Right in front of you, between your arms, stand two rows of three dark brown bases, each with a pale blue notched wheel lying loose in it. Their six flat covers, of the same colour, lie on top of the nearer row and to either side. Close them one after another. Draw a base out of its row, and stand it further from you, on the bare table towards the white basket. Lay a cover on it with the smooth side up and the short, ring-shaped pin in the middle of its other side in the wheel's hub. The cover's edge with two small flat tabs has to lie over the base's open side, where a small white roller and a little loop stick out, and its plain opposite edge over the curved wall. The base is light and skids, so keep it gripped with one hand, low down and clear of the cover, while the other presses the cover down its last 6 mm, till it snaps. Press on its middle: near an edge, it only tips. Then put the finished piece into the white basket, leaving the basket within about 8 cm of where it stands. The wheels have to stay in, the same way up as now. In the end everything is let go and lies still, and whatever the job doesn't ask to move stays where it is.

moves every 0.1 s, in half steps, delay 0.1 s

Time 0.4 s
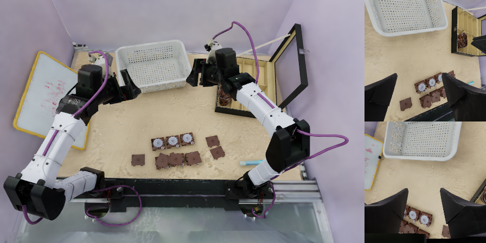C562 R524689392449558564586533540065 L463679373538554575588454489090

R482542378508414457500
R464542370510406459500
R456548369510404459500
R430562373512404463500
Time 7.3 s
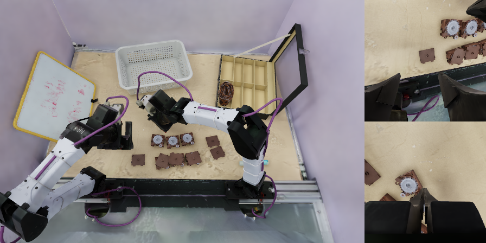C562 R489727359458587527554500584000 L455711332524588540597479489076

R502498504
R499498506
R500498504
R500498504
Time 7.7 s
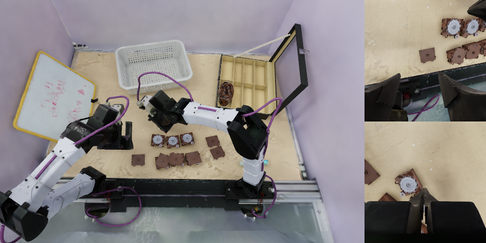C562 R490727359458587527554500584000 L455711332523589539597479489076

R500498504
hold
hold
L510512497500496502500
L521526494501492506500
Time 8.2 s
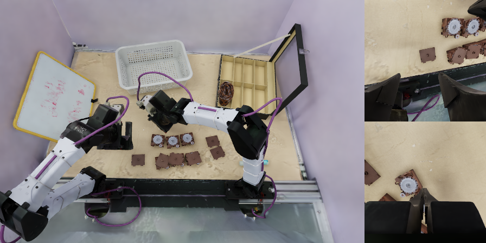C562 R489727359458586527554500584000 L455711332523589539597480489076

L540560486501484512500
L556584485503474514500
L557596495507466513500
L554594507511460509500
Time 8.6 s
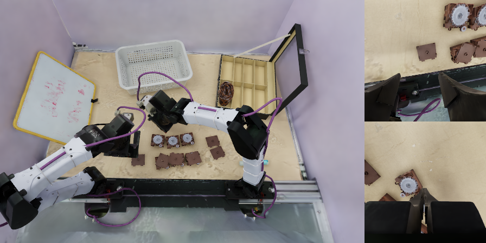C562 R489727359458586527554500584000 L460721326515592535599489487076

L538566522514464499500
L529542529517470492500
L523514528515478487500
L520500524513486487500
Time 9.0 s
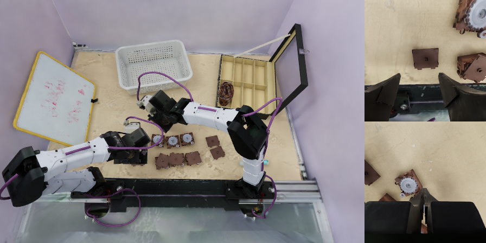C562 R489727359458586528554500584000 L464735326504593537600496500076

L515494515509492491500
L509496511507494495500
L505498509506494497500
L503498508506494497500
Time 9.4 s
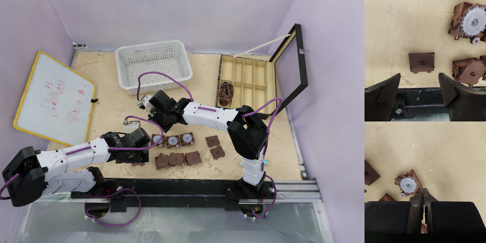C562 R489727359458586528554500584000 L465734327506592540600493502076

L503498506504496496500
L502498502
hold
hold
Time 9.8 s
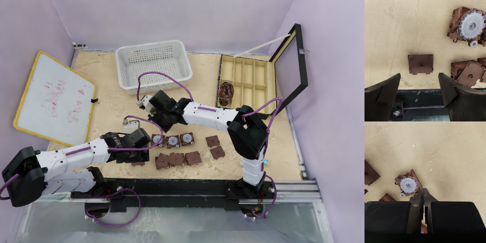C562 R489727359458586528554500584000 L466734328506591541600491504076

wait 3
L500506500
L500510500498500504500
L500518500497500506500
L502524502495500510500
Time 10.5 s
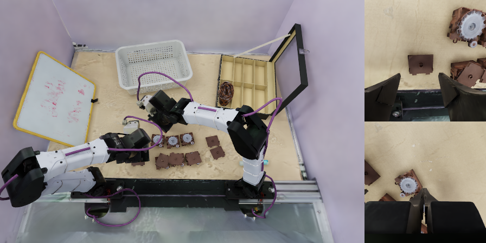C562 R489727359458586528554500584000 L466735328506591542600491504076

L502530502495500510500
L502532502495500510500
L502528502495500508500
L504522504497500506500
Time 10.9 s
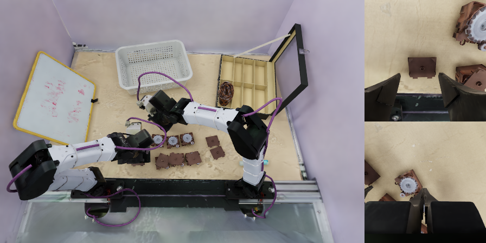C562 R489727359458586528554500584000 L466740328500592538600498504076

L504518504
L502514502498500504500
L502508502
L500506500
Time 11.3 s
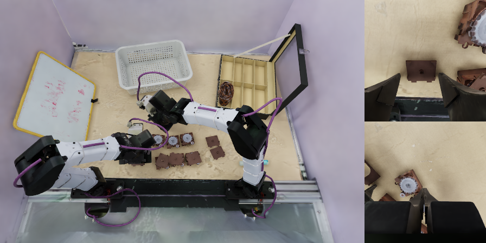C562 R489727359458586528554500584000 L466742328499593537600499504076

hold
hold
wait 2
L500502500498500502460
L500502500498500502460
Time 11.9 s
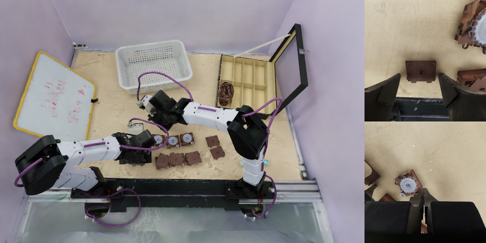C562 R489727359458586528554500584000 L466742328498593537600500504066

L502502500498500500460
L502502500498500500460
L502492500500500498460
L500482500503500494460
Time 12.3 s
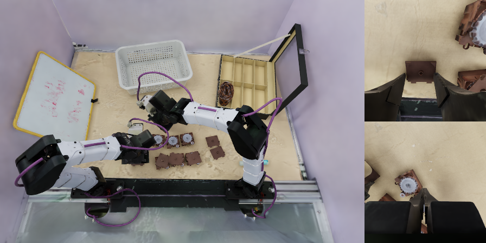C562 R489727359458586528554500584000 L466742328498593538600500504056

L498458502507502489490
L496436504512504483490
L478422518522518484490
L463418531529530489490
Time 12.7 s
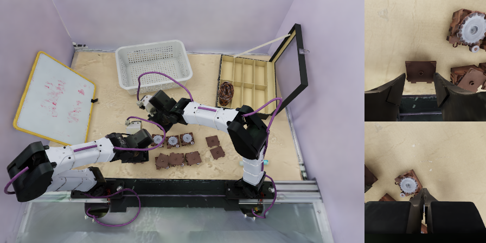C562 R489727359458586528554500584000 L467736329506590543600491503056

R513494495502492500540 L442420555540548498490
R525490488502486500540 L427428569548562507490
R534486477502472500540 L422436577551576515490
R539480466504460500538 L432432582557588518490
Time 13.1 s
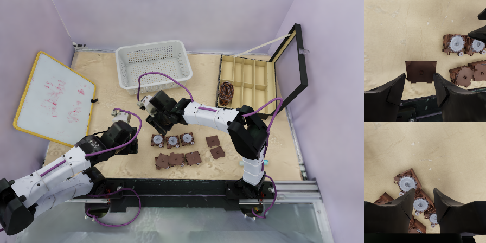C562 R492727359459587527552498586042 L455721340519576563598486487056

R512480455506444505534 L450430584560598520490
R487490445508434505521 L464424585566604520490
R453508445506434505500 L480418580571600531490
R427522445506440505500 L492410580577594540490
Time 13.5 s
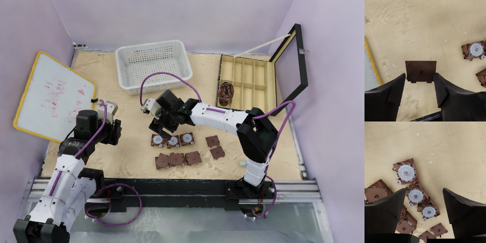C562 R494724356453585521532494595076 L440716352529565571592503460056

R426526453503452506500 L499402576584580550490
R431528467501464506500 L491392577589566557490
R454514481501476506500 L478386578592550563490
R467500489501484506500 L473388576592542565490
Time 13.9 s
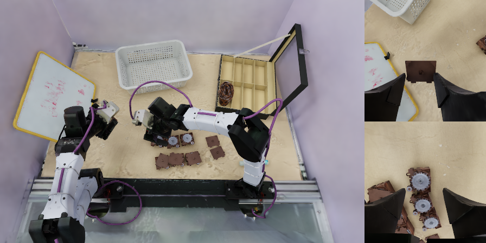C562 R486729351450586514515493599076 L437707361537549579571540442056

R475494490499488506500 L471392574588538567490
R479496488497490506500 L467396569586534569490
R479498486497490506500 L469392569588534569490
R481502484498490504500 L471394568588536571490
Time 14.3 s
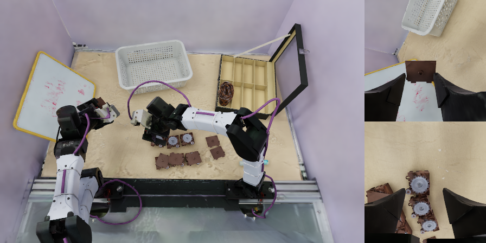C562 R485728352449585514514492599076 L429696371534530589546577456056

R483502486498492504500 L474420566588534571490
R489502489498494502500 L478440564588534571490
R494500495 L494460562580532564490
L506460563575530557490
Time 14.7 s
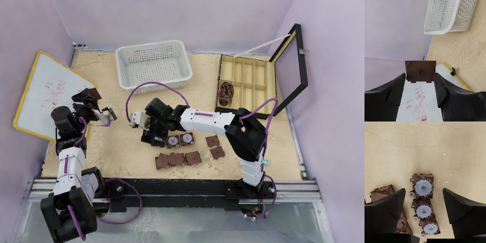C562 R483729350447584511510493599076 L423696380537517591523594473056

L519434552566524545490
L522418538557518534490
R504502500 L525410516546514525490
R504502500 L521424508536512518490
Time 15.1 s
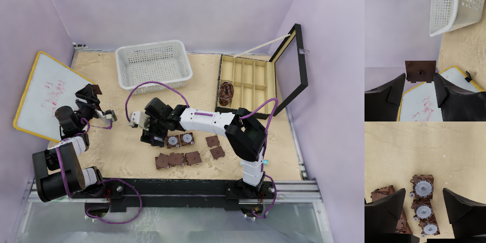C562 R483728350446584511510493599076 L423696389542505590505600492056

R504502500 L512450503523508512490
R504502500 L510460503517508510490
R504502500 L510466503513508507490
R504502500 L510470503511508507490
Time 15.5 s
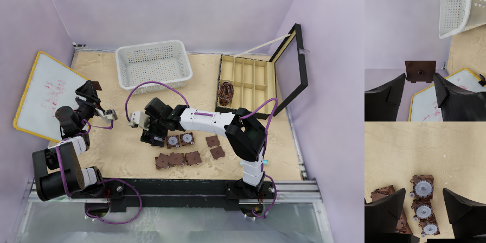C562 R483728350446584511510493599076 L423693389543502590502600497056

R504502500 L510472503511508507490
R504502500 L508476503510506505490
R504502500 L504484500506504503490
R504502500 L502494500
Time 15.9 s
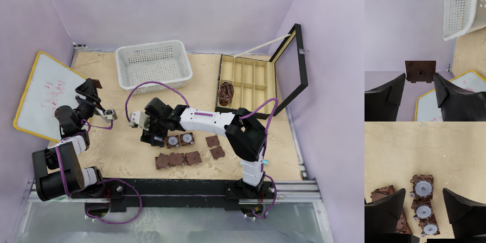C562 R483728350446584511510493599076 L425690390546498589500600502056

R504502500
R504502500
R504502500
R504502500
R504502500
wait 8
R502508498
R502514498498502498500
R502530496496504496500
R502544496495506491500
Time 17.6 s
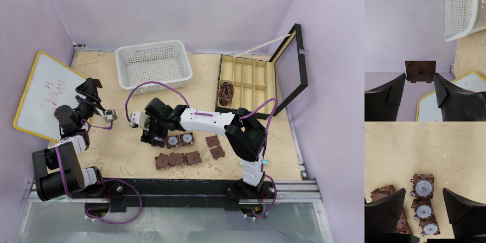C562 R483729350447584511510494599076 L425690390546498589500600502056

R502556498493506489500
R500560498493506489500
R496544500495504493500
R492528503
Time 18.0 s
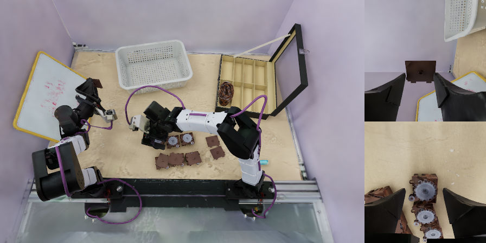C562 R484737349453588508511497599076 L425690390546499589500600502056

R487510505
R485500507
R485496507
R485496507
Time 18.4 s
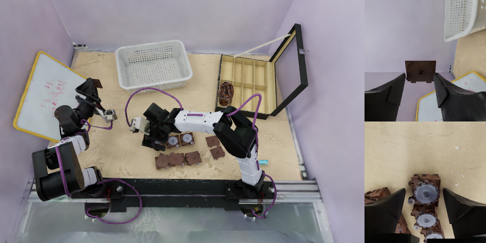C562 R485739349455589507511498599076 L425690390546499589500600502056

R487498505
R490498503
R494498501500502500460
R496496502500500500460
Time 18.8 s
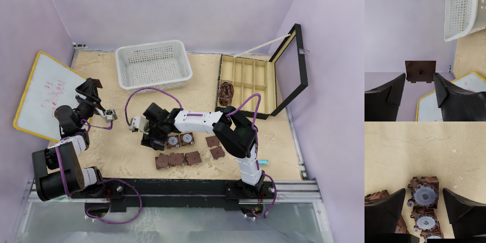C562 R484739349453588508512498599070 L425690390546499589500600502056

R496496500500500500460
R498496500500500500460
R494486499502500502460
R492478499502500504460
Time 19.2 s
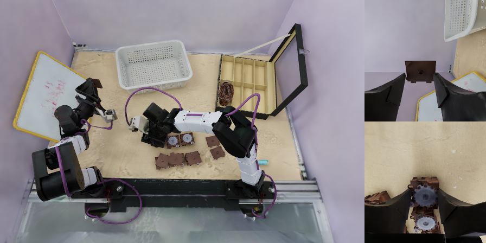C562 R483740350453588508513498599050 L425690390546499589500600502056

R484450502505498509490
R479426506509498515490
R484408517510510517490
R496398526510520517490
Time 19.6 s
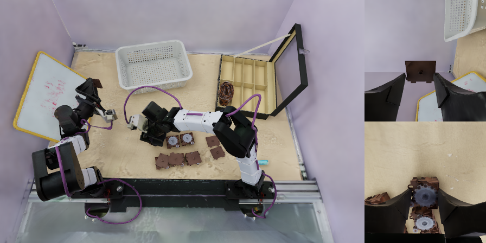C562 R482736351451586510514496599050 L425690390546499589500600502056

R516414540505546511490
R535440552500566504490
R555470560492584497490
R570488565489594493490
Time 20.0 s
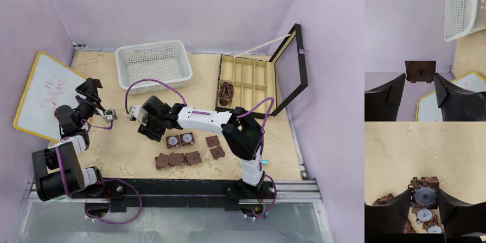C562 R483728356451584522536496593050 L425690390546499589500600502056

R572494567489600493490
R568498567490602495490
R566514567492604497490
R566532569492604495490
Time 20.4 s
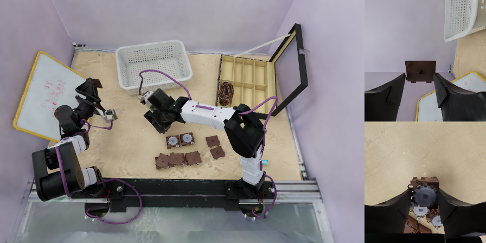C562 R491727366466586538574500567050 L425690390546499589500600502056

R564546564494600495490
R559550560496594496490
R548544545500572496490
R535540534502552498490
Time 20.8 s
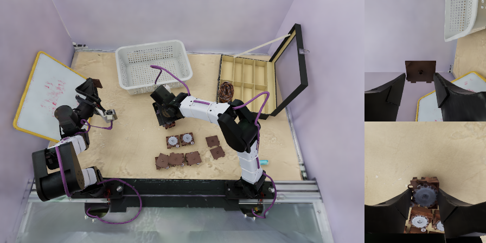C562 R498736374486588545596500529050 L425690390546499589500600502056

R524528518502530498490
R517522514502518498490
R515512511504512498490
R515508511504508496490
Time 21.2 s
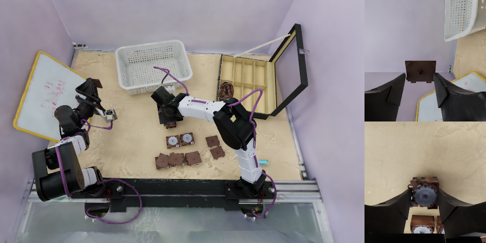C562 R499739375490589545598501519050 L425690390546499589500600502056

R515506509504506496521
R517504508502504496521
R517498508504504496520
R518490506504504498500
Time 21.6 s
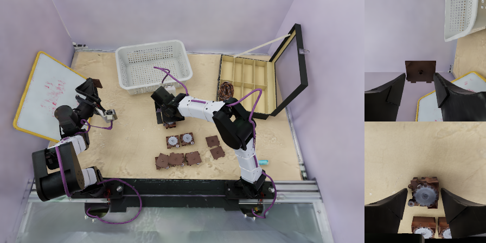C562 R498739376490588546598501518070 L425690390546499589500600502056

R516474502506504503500
R516456502507502509500
R520432502508502523500
R520406506508502537500
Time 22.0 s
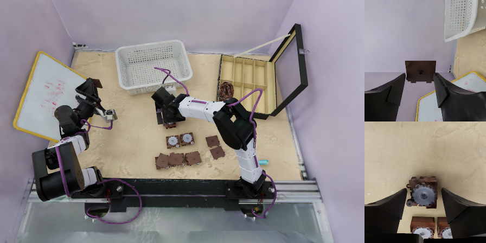C562 R500738375490588547599502517070 L425690390546499589500600502056

R521390510502500559509 L520502498500506500490
R517388510497496572509 L541504496500510500490
R516394506490492585506 L590510489500524500490
R510398501485488593500 L628518480500536500490
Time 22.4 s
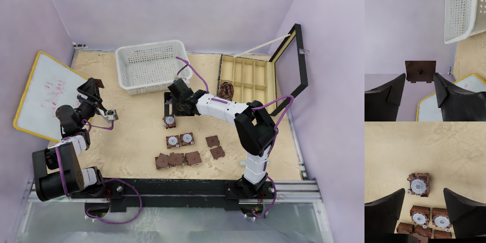C562 R507724379469582549595529512078 L430689390551498586500600502056

R505396494482482601500 L659524473498544500490
R499392492482480605500 L670530468498548500490
R497384488484478607500 L672540468496548502490
R498374484485476609500 L669544472498546502490
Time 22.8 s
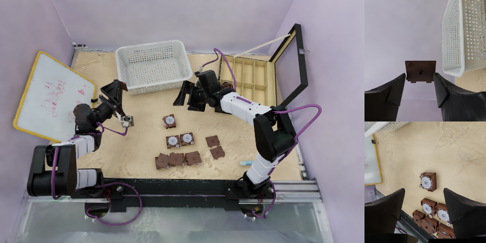C562 R514714382437565543574567505078 L458692386573498568501600501056

R500382482489476609500 L667538474502544502490
R502388478491474610500 L667522478508544501490
R504414478495476598500 L661504481512544497490
R506438480498476588500 L656498483515542495490
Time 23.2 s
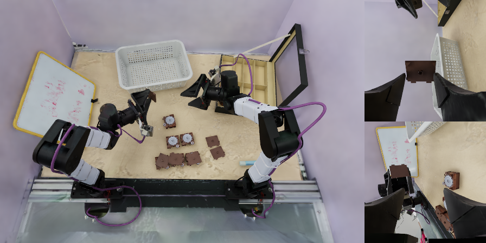C562 R517703384413531539533594499078 L487700381589502546499600496056

R504458478502478566500 L622496486512534497490
R504462476505480553500 L592498485510526497490
R504454476513484535500 L547496488508514499490
R504456476514486521500 L523498492506508499490
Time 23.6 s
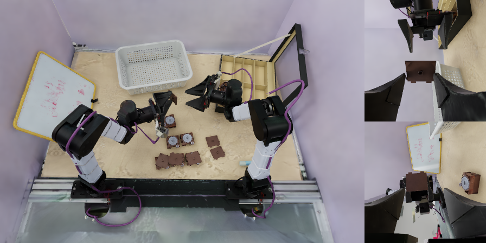C562 R517703385406507534505600495078 L504700381594500533501600499056

R502466474513490511500 L509500491504506500490
R502480476510492505500 L505500492504504500490
R502492480506492503500 L505500492504504500490
R504496482504494500500 L505500492504504500490
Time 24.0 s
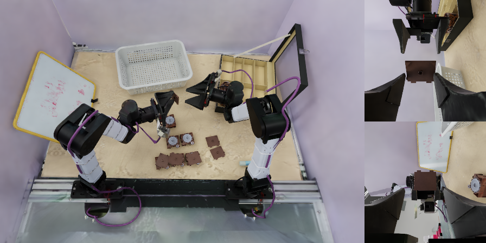C562 R517699383405501532501600499078 L504700380595500532501600499056

R504496484504494500500 L505500492504504500490
R503498488 L505502494
R503496494 L505504494
R500496498 L502504496
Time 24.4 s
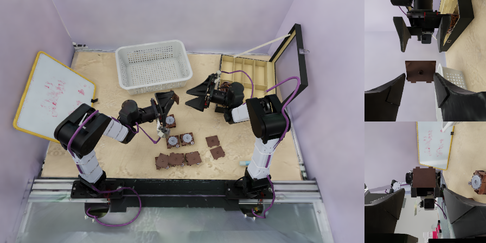C562 R517699381404501529501600500078 L505700380595499531501600501056

R500496502
R500496502
R500496502
R500496502
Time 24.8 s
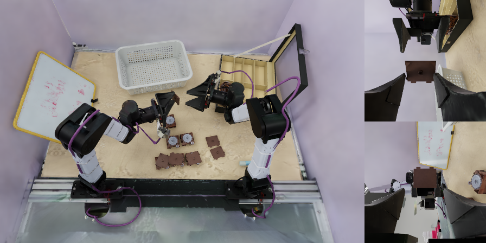C562 R517699381404500529500600500078 L505700380595499531501600501056

R500496502
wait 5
R494502501498498500500
R488502503
R474502501498492498500
R462504502498490498500
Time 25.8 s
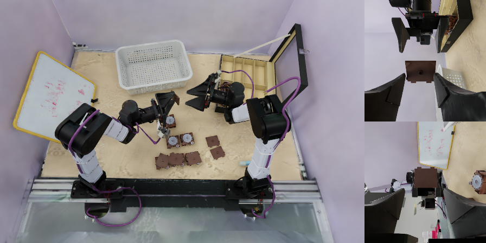C562 R517699381404500529500600500078 L505700380595499531501600501056

R448504497498488498500
R443512490496490498500
R455520492494494497500
R466522497492498497500
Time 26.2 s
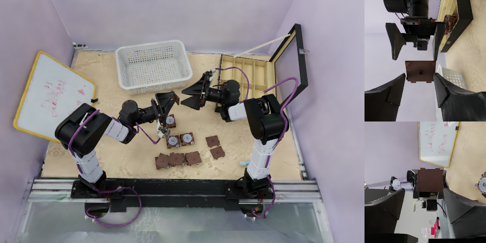C562 R510697379402500522500600503078 L505700380595499531501600501056

R479522506494502497500
R479520506494502497500
R481520506494502497500
R482520504494500497500
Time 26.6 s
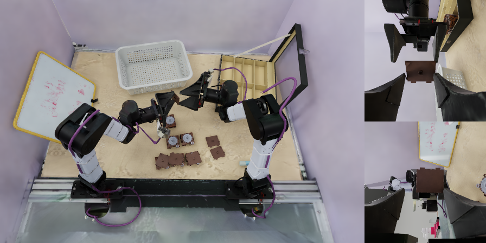C562 R510697379403500523500600502078 L505700380595499531501600501056

R482520504494500497500
R482520504494500497500
R483520504494500497460
R486516503494500497460 L502498496
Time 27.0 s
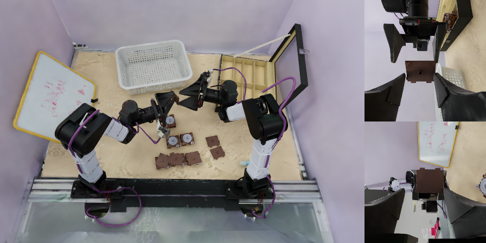C562 R508698380403501524501600501068 L504700380595499532500600501056

R492506499496500500460 L504498496
R498496500502500500460 L507500495
R498496500502500500460 L507500495500504500523
R498496500502500500460 L504500496500504500523
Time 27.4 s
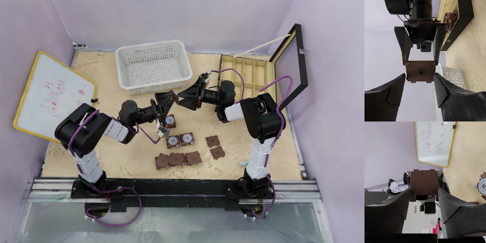C562 R508700380403502523502600499055 L504700380595499532501600501056

R498496500 L505500494500504500522
R506498501
R521498512 L487500509
R526500519 L479502506498494500500
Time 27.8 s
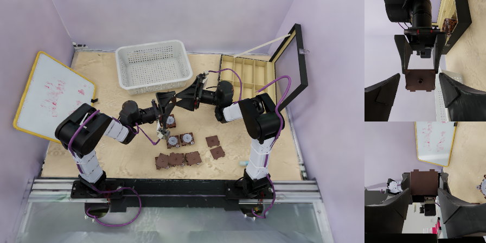C562 R505699379402502522502600500056 L506700378596499528501600501078

R532502521509498495490 L468508501490494499500
R538506524517494490490 L458512494480496498500
R535518513534488477490 L448524493462494494509
R532526499547482468490 L444532493445494491509
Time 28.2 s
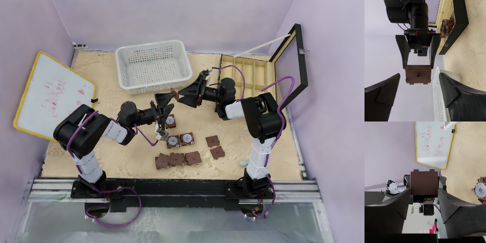C562 R510699384403504524505600507056 L502701377596500528501600497080

R526532482562476458490 L449548491425494489507
R523526472573472453490 L455560490409496487500
R519520466581468452490 L459566488399496486500
R520528464581466450490 L461574486391496487500
